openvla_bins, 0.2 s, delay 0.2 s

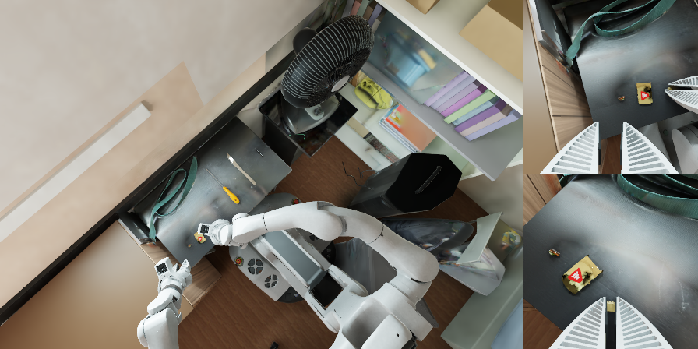R -227 250 1258, -40 11 91, 20 -96 20, 11. L -320 361 1104, -14 -7 99, 89 -44 10, 28. Camera 1300, 0 -21 -98

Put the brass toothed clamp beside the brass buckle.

126 129 128 128 128 128 23 128 128 128 128 128 128 62
